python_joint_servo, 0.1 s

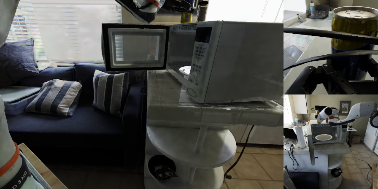R joints 5 30 -6 -69 -75 147 -96, 885 -75 958, 79 -56 -25, -58 -82 0, 58. Camera 22 -376 863, 75 51 -43, 58 -82 3
arm.servo_j([0.080, 0.527, -0.110, -1.204, -1.304, 2.558, -1.671])
arm.gripper.move(0.058)

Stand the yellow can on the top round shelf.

arm.servo_j([0.075, 0.524, -0.103, -1.185, -1.277, 2.550, -1.707])
arm.gripper.move(0.019)
